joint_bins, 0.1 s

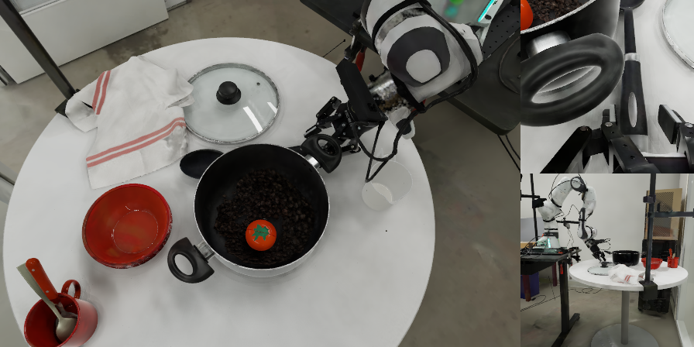R joints -6 41 14 -140 -139 128 -9, 462 2 31, 62 -37 -70, -51 -86 0, 48. Camera 819 209 663, -31 -33 -89, -73 69 0

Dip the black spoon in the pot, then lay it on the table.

128 128 128 128 128 128 128 140
